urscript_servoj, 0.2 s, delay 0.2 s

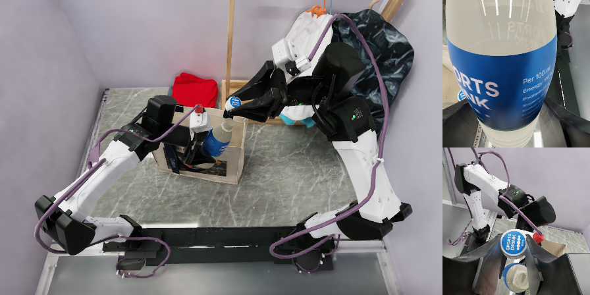R joints 31 80 116 -31 -64 -7, 169 -27 568, -10 99 5, 98 9 20, 30. L joints -35 74 74 -34 53 23, 199 20 323, -4 -94 -32, -100 2 8, 64. Camera -175 13 970, 51 -2 -86, -1 -100 2
servoj([0.5348, 1.3972, 2.0204, -0.5373, -1.1119, -0.1213]) # right
rq_move(168) # right
servoj([-0.6083, 1.2879, 1.2973, -0.5934, 0.9271, 0.3944]) # left
rq_move(67) # left

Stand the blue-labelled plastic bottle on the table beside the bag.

servoj([0.5179, 1.4445, 1.9861, -0.6393, -1.1379, -0.1280]) # right
rq_move(255) # right
servoj([-0.5969, 1.2895, 1.3469, -0.5485, 1.0201, 0.4143]) # left
rq_move(188) # left
